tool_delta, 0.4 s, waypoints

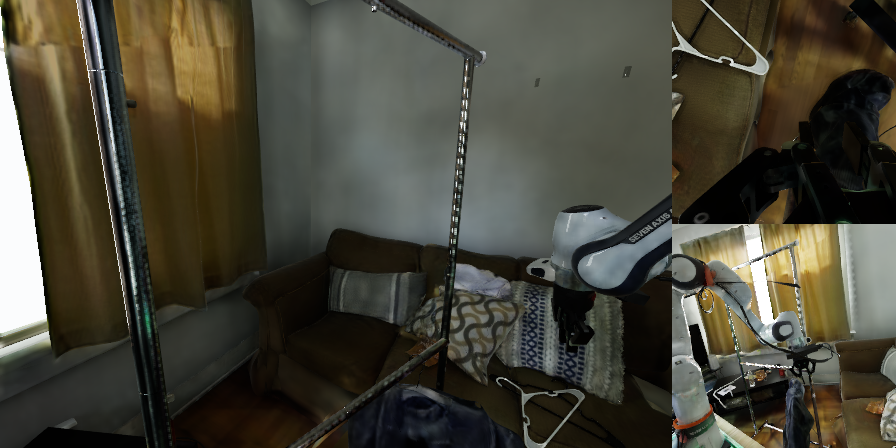R 585 412 590, 18 98 7, -26 11 -96, 26. Camera 1054, 0 21 98, 100 -2 0

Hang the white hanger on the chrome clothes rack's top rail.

R551414638502490452499
